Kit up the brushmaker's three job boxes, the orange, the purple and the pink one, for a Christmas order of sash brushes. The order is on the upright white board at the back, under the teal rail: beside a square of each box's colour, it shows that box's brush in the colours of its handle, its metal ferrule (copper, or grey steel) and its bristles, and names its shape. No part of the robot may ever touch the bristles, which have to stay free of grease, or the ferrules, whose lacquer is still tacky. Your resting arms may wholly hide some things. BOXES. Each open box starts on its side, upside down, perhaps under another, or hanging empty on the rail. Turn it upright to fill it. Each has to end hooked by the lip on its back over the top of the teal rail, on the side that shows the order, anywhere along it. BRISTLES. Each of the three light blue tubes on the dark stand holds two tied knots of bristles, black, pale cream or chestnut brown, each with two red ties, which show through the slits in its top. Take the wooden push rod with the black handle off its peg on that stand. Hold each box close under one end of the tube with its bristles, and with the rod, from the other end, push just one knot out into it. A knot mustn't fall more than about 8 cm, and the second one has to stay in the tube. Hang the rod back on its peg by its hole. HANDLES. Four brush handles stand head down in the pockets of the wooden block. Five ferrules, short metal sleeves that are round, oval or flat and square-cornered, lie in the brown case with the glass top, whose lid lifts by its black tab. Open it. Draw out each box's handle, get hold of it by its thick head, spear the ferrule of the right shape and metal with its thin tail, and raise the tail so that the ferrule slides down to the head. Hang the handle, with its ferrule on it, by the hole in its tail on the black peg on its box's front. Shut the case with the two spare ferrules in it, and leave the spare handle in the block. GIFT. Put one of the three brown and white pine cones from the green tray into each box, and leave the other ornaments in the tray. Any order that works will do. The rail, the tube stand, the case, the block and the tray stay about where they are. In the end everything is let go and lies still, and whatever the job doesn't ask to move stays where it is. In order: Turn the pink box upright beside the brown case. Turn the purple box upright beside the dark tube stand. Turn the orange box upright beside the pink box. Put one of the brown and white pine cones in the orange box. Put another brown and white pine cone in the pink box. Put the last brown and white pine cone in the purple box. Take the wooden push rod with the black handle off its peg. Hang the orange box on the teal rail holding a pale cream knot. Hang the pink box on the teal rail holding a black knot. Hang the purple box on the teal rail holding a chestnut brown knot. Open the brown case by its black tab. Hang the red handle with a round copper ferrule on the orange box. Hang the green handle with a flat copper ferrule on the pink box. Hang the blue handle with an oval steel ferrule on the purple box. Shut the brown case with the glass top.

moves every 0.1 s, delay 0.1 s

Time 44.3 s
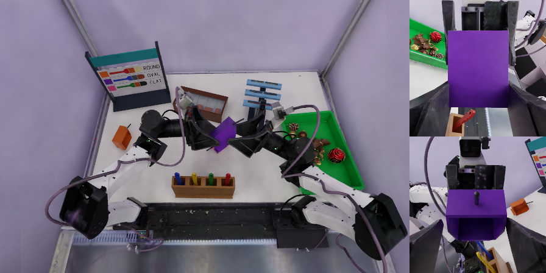C561 R515657341413462530506553584083 L509660340599488499493445417066

R492500505
R494501505
R496502504
R498503502
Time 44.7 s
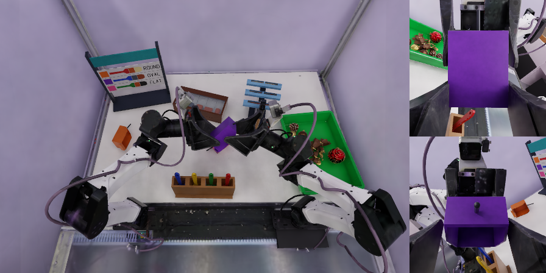C561 R513656342413462530506553584083 L509660340599488499493445417066

R499503501
R499503501
R499503501
R499503501
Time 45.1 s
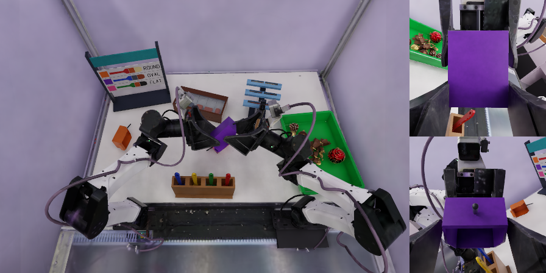C561 R513656342413462531507554584083 L509660340599488499493445417066

hold
hold
hold
hold
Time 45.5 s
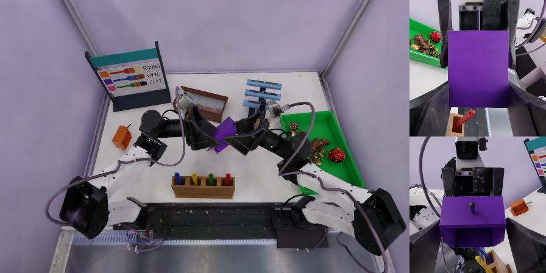C561 R513657343412463531507554584083 L509660340599488499493445417066

hold
R500500500500500500460
R500499499500500500460
R500499499500500500460
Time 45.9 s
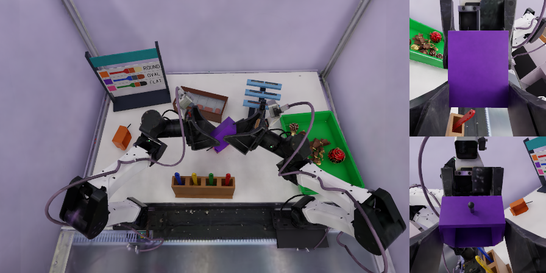C561 R512657343412463531507554584070 L509660340599488500493445417066

R501500500500500500460
R500500500500500500460
R500500500500500500460
hold
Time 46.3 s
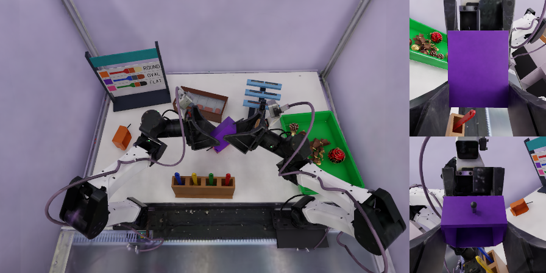C561 R512657343412463531507554584066 L509660340599488500493445417066

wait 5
L500499500500500500519
L500499500500500500519
L500500500500500500518
hold
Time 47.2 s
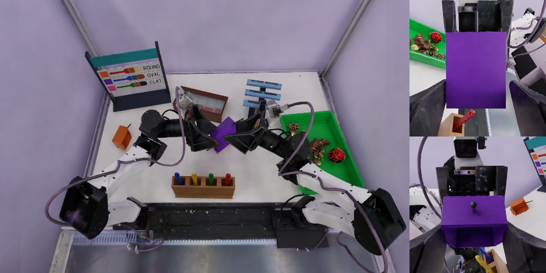C561 R512657343412464531507555583066 L509660340599488499493445417083

R501497499
R501497499
R501497499
R501497499
R501497499
R501498499 L488503500
R501498499 L476505501
R501498499 L467506499
L464510499
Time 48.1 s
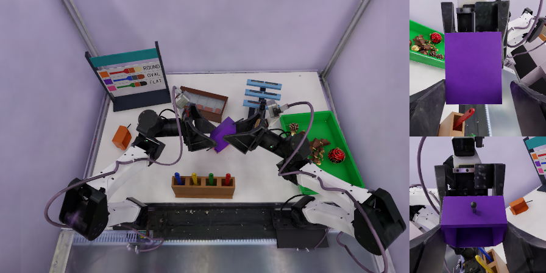C561 R512657343412464531507555583066 L505659340599487500493446416084

R503506501501500494490 L476512495498502501500
R505513502502499488490 L488511494497503501500
R507523503503498480490 L496510494497503501500
R507530505503496475490 L499509497497501501500
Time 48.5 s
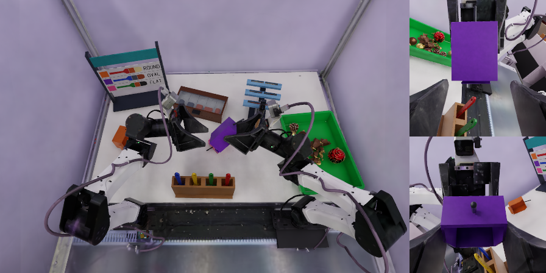C561 R513657343411466531509552585066 L498659340599486499492448415084

R506538505502495471490 L499510499496500501500
R506545504501493469490 L499511500496500501500
R507550502500493468490 L499509500496500501500
R508551501500492468490 L499505501
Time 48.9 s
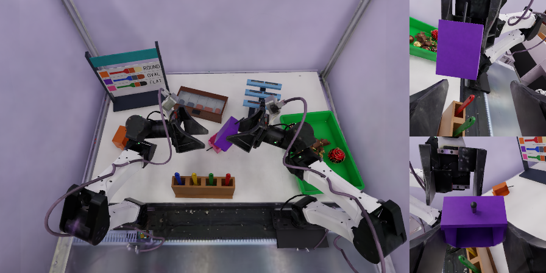C561 R516663346405485528520543588066 L498660339599487498491446416084

R509551500500491468490 L500503502
R511552500499491468490 L500502502
R513554499499491468490 L500502502
R515553497499490468490 L500502502
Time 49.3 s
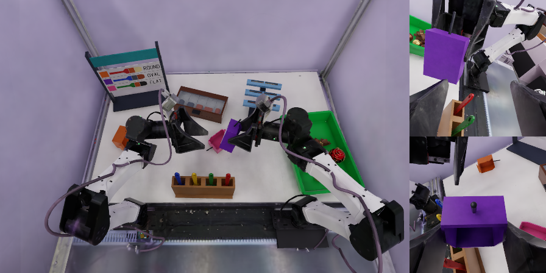C561 R518672349404510525527532591066 L498661339599487498491445417084

R516552496499489468490 L500502502
R518549496499490469490
R520548496499490469490
R521546495499490470490
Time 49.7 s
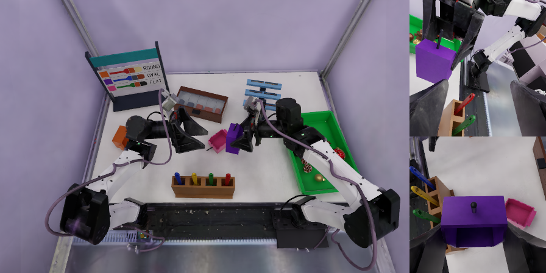C561 R521683351409536519528520594066 L498661339599487499492445417084

R521544495499489470490
R521542495498489470490
R521540494498489470490
R521538492498488470490
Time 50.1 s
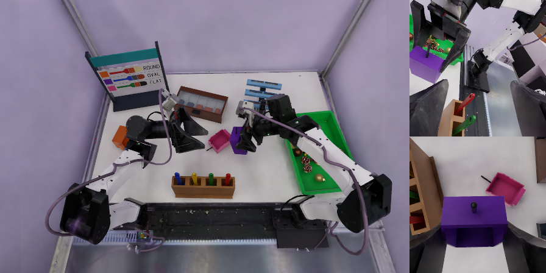C561 R526693354421559516526509596066 L498661340599487499492445417084

R522537492498488471490
R524536493497488471490
R524534494497488471490
R524533494497488471490
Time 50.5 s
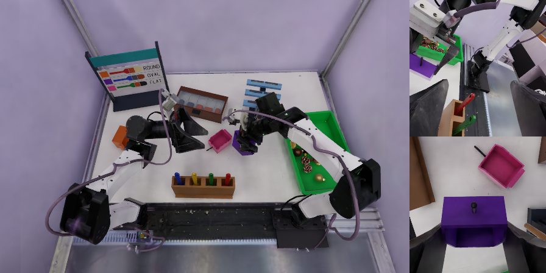C561 R530702356437577511518500598066 L498661340599487499492445417084

R524532493497488471490
R525531493496488470490
R526530494496488470490
R526529495496489470490
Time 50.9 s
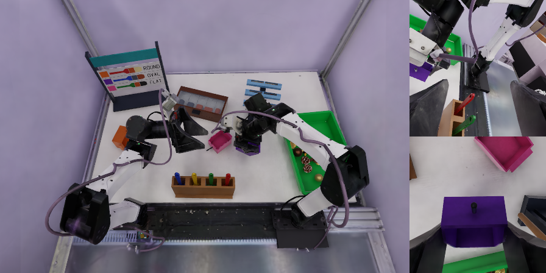C561 R535710358458591508507495600066 L498661340599487499492445417084

R527529494496489470490
R527528494496489470490
R527527494496489470490
R527526495496489470490
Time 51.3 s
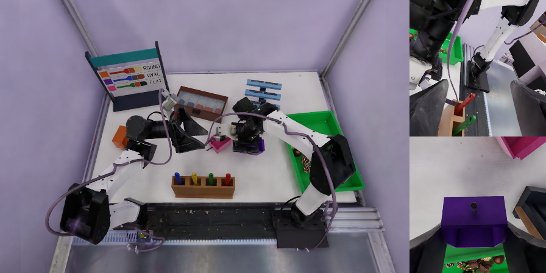C561 R539719360482598507496492600066 L498661340599487499492445417084

R526526494495489469490
R525526494495489469490
R523527493495490471490
R522525492496491474490
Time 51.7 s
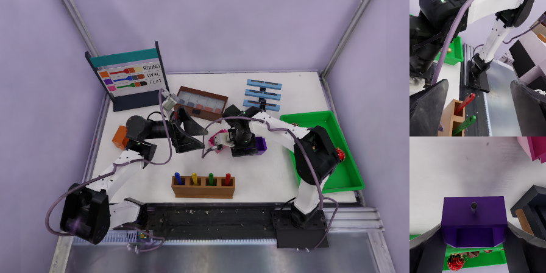C561 R542727362506600507484494599066 L498661340599487499492445417084

R520517491496494480490
R517515491496496486490
R516514490495498490490
R515516488494498492490
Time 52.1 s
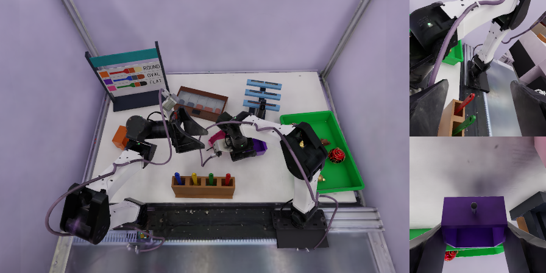C561 R544732363519598509478495597066 L498661340599487499492445417084

R516517485493499492490
R516518483493499492490
R516517484493499492490
R516516484493499492490
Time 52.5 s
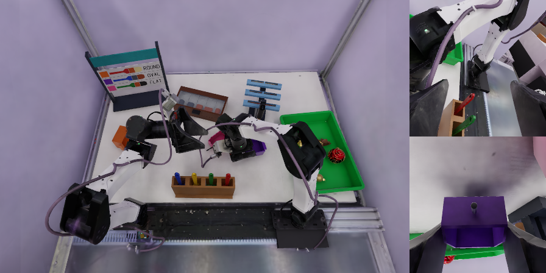C561 R543735364519598511478494597066 L498661340599487499492445417084

R515515484492499492490
R516512483492499492490
R516510482492499492490
R516508482492499492490
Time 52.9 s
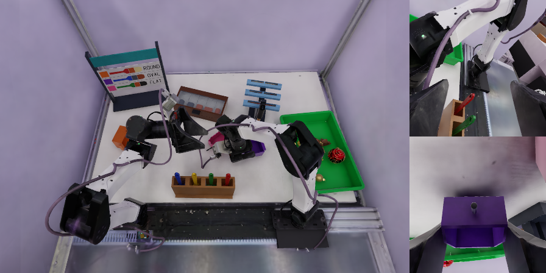C561 R543738365519598511478493597066 L498661340599487499492445417084

R516507482492500492490
R516507482492500492490
R517507482492500492490
R515506483493500493490
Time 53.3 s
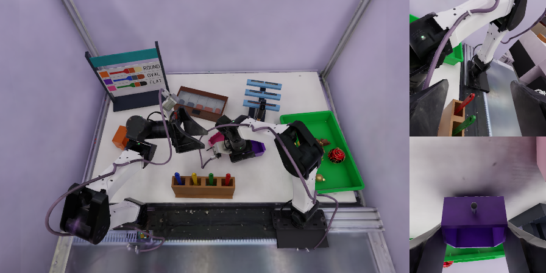C561 R544739364520597510477494597066 L498661340599487499492445417084

R513503486494500494490
R508500490496500496490
R504499494497500498490
R502499497
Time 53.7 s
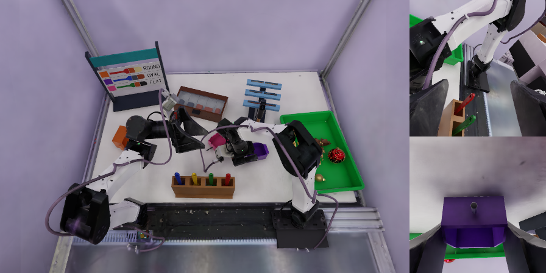C561 R547740361525597506477500597066 L498661340599487499492445417084

hold
hold
hold
hold
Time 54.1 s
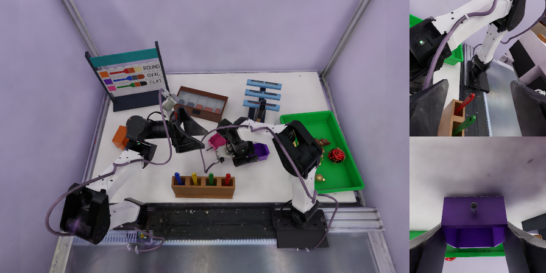C561 R548740360526596504477502597066 L498661340599487499492445417084

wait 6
R499500501501500501522 L490508505500495504488
R499500501501500501522 L479516510499490508488
R499500501501500501521 L469524515498486512491
L465529514498485513500
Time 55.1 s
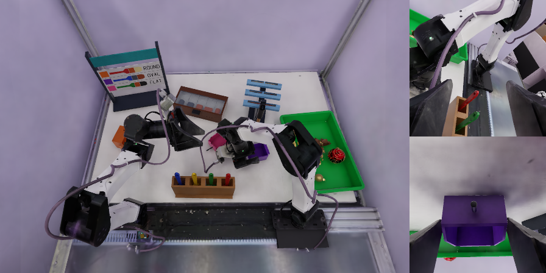C561 R548740360526596504477502597084 L494663342599490505499444417073

R498499501 L470530511497488513500
R496488501 L470534511496489513500
R494477500 L469534511496489514500
R493471500 L471528509497490512500
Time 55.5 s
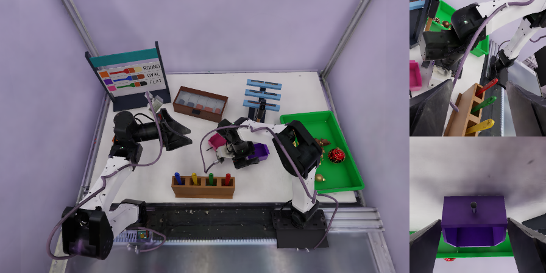C561 R548740360526596504477502597085 L483671348598502522519443420072

R490463500 L469524507499490513500
R491460500 L468521507500490513500
R493463498 L470518507501490513500
R497472497 L468519507501490514500
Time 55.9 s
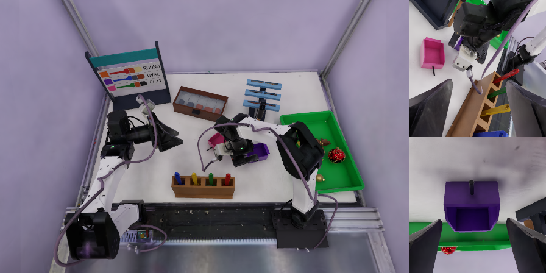C561 R545732360525597506475501597085 L473680352593514534536442427072

R499482497 L467522507500490515500
R500488497 L468520508499491514500
R499490499 L466521508498491515500
R498490500 L466521507498491516500
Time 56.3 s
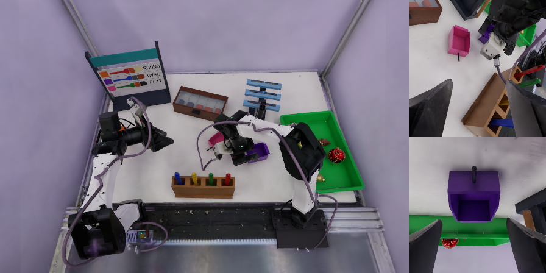C561 R545729360526596505475502597085 L463687355585526545552446434072

R497491501 L467518506499492516500
R497492501 L465518507499493516500
R498494500 L463518507498493517500
R499497499 L463517508498494516500
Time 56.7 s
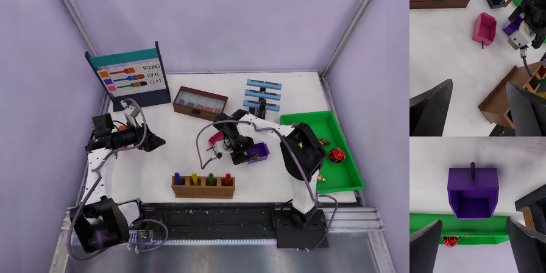C561 R545727360526596505476501597085 L452694358575539553566452442072

L462517507497494517500
L461516507497495517500
L462515507498495517500
L460515507497495517500
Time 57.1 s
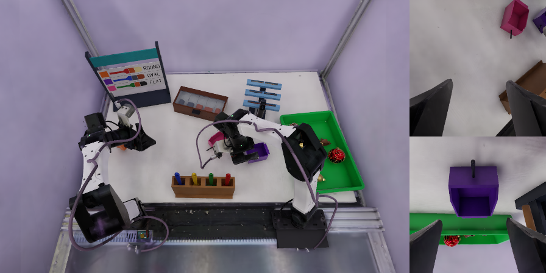C561 R544726359525597505477501597085 L440701361564552557577459451072

L459515507497495518500
L458513509497495517500
L457514509497495518500
L456514509497495518500
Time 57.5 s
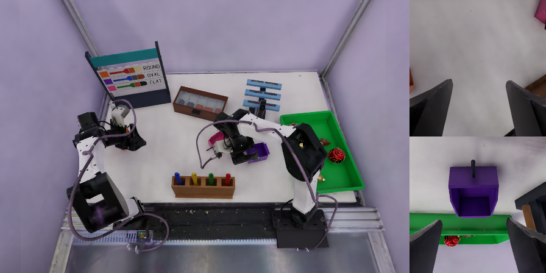C561 R544726359525597505477501597085 L428708363550564558586469459072

L456513510497495518500
L454512512497495518500
L454509513498496518500
L457507514499497517500
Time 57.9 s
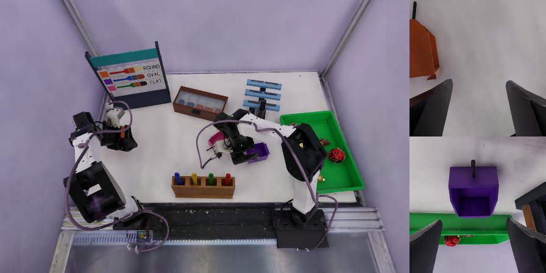C561 R544726359525597505477501597085 L416715363537575555592479468072

L463504513500497516500
L475498511502499512500
L478496511502500510500
L480495511503500509500
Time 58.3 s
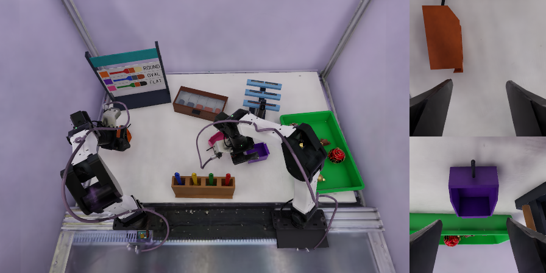C561 R544726359525597505477501597085 L407719365526581553595488472072

L479496511502500508500
L482496511502500508500
L483495510502500507500
L485494511503500507500
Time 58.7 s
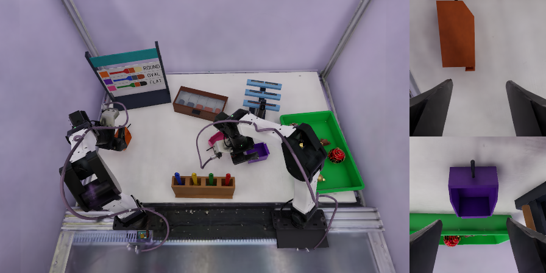C561 R544726360525597505477501597085 L403721365521583552596492474072

L485493511503500506500
L485493511503500506500
L487493510503501505500
L489491509503501505500
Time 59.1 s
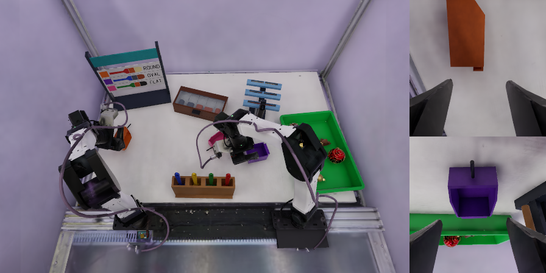C561 R544726360525597506477500597085 L400723366517584552597495476072

L492490509503502504500
L494489509504502504500
L494489509504502503500
L495490509504502503500
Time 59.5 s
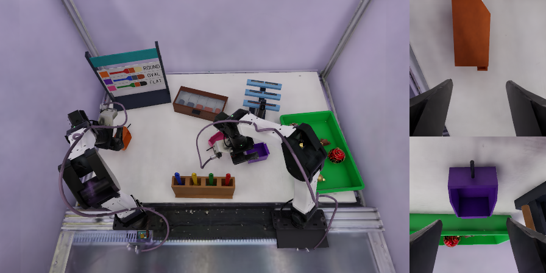C561 R544726360525597506477500597085 L399723366516584552597497476072

L496491508503502502500
L498494505
L500497502
hold
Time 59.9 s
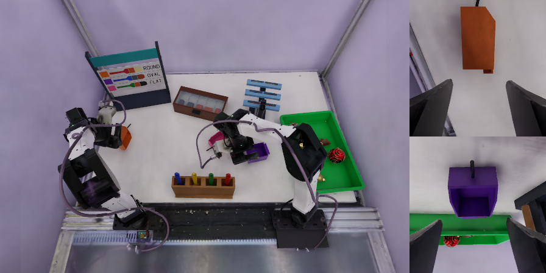C561 R544726360525597506477500597085 L398720368514583554597500474072

L502501499
L502501499
L502501499
L502501499
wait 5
L502509505
L503517511
L502517511
L502517514
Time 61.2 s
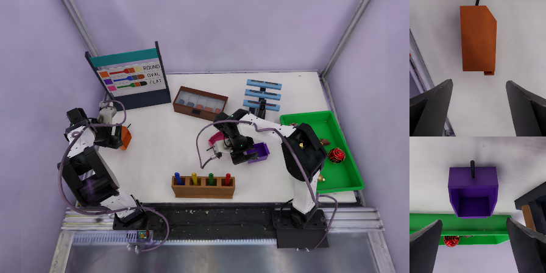C561 R544726360525597505477501597085 L397723369515584553597499474072

L503514514
L504515514
L503514510
L503513507
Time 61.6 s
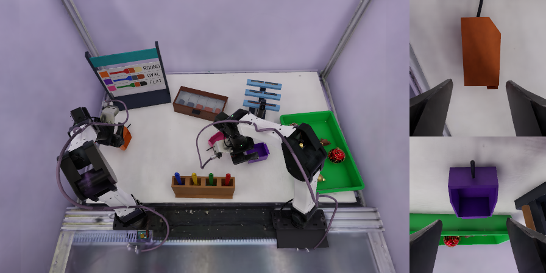C561 R544726360525597505477501597085 L398726373516583553596499473072

L503512505
L504513504
L504515504
L503515504
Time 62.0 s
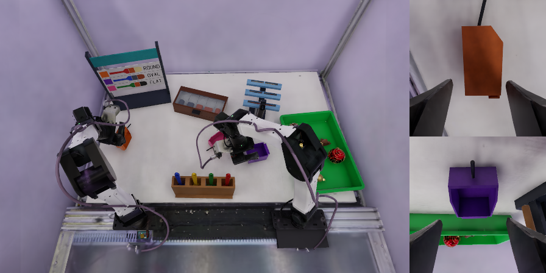C561 R544726360525597505477501597085 L398728375516583554596499473072

L503514503
L502511501
L502509499
L501507499
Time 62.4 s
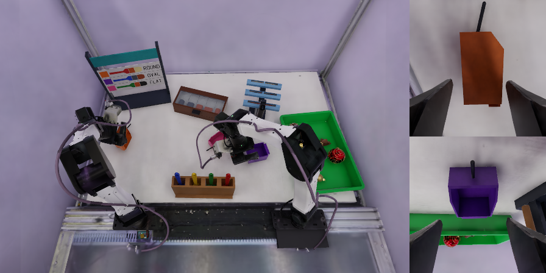C561 R544726360525597505477501597085 L399730376517582554596498473072

L501507498
L501507497
L502507497
L501506498
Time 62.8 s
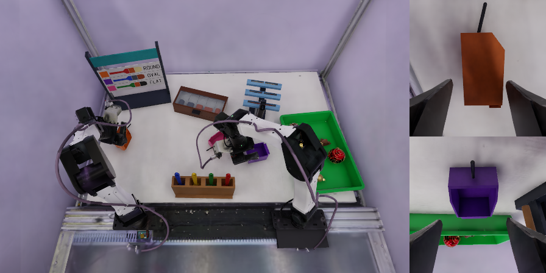C561 R544726360525597505477501597085 L399731376516582554596499473072

L501504499
hold
hold
hold
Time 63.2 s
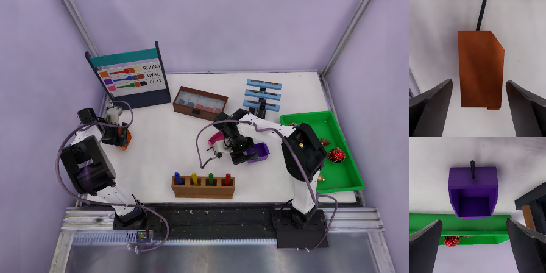C561 R544726360525597505477501597085 L399732376514583554597500475072

hold
hold
R498488499501504504500 L500500499500500500460
R495478499503508509500 L500500499500500500460
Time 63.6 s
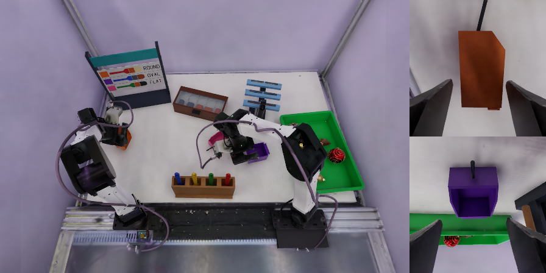C561 R544726360525597505477501597085 L399732376514583554597500475067

R492463497504512514500 L500500500500500500460
R490449498507516520500 L500499500500500500460
R490452500507514517500 L500499500500500500460
R491450500508516519500 L500499500500500500460
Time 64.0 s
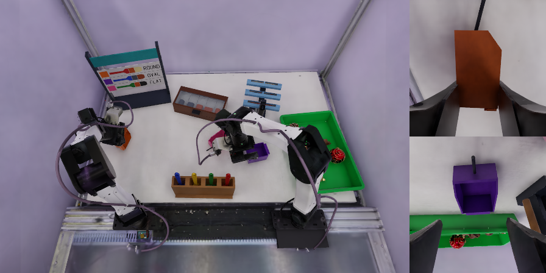C561 R542720358517598506484497599085 L399732376514583554597500475045

R493452498506517518500
R495463498504514515500
R493455498506516518500 L500485500
R492450498507517520500 L500470500
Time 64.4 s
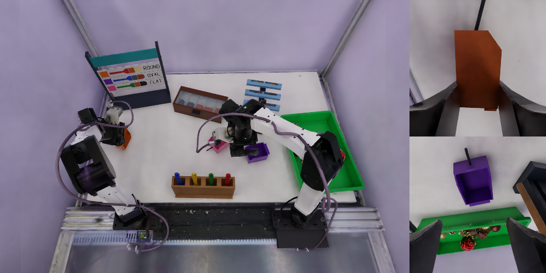C561 R541710357505599509496491600085 L399732376514583554597500475045

R490443498508519523500 L511454499505500496490
R489437498509520525500 L521440500510500493490
R489437497509521525500 L539434500516500489490
R490439496508521525500 L556436501519501484490
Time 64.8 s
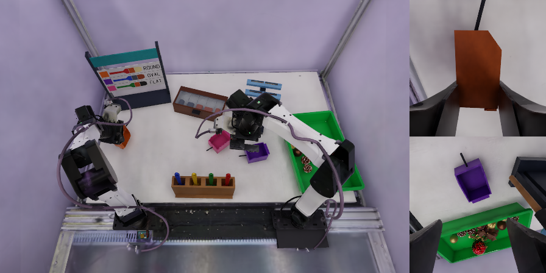C561 R538697356489598516512485598085 L401724375515582556597498476045

R491446497506519523500 L561450499516502482490
R492451498505517521500 L559463496513503482490
R493454498505516520500 L551468500512502483490
R494464499504512516500 L535475502510501488490
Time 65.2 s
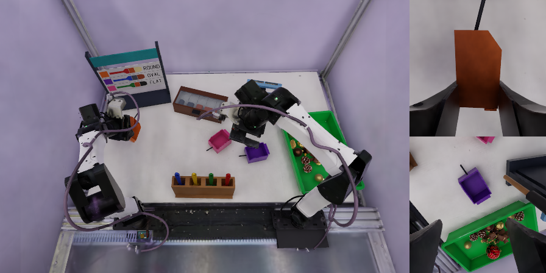C561 R536684355475594524530484594085 L417710374526571566596490474045

R495463499505512516500 L535473503512501488490
R495460499506512517500 L536470504513501489490
R494455500507513519500 L543467503514502487490
R495459501507511517500 L534469505513502490490
